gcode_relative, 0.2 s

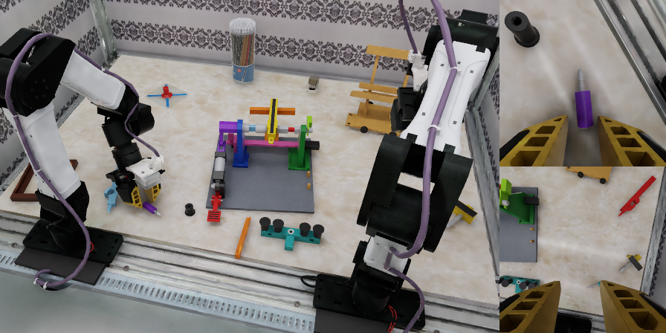R 233 -334 248, 41 7 -91, 18 -98 0, 37. L 135 200 16, -38 -38 -85, -85 50 15, 27. Camera -433 -181 755, 69 17 -70, 23 -97 -1

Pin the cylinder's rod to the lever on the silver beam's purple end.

T1 G91 G1 X0.0 Y0.0 Z0.0 A0.0 B0.0 C0.0 S37.2
T2 G91 G1 X-0.2 Y0.4 Z0.3 A0.0 B0.0 C0.0 S26.9
